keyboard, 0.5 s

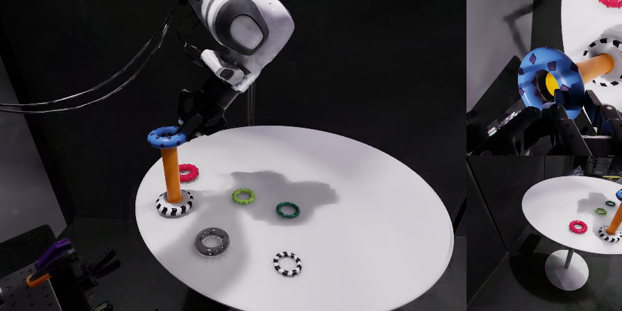R -121 270 609, -65 76 -1, 76 65 0, 29. Camera 491, 0 48 88, 100 1 0

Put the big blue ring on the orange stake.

> f31 x15
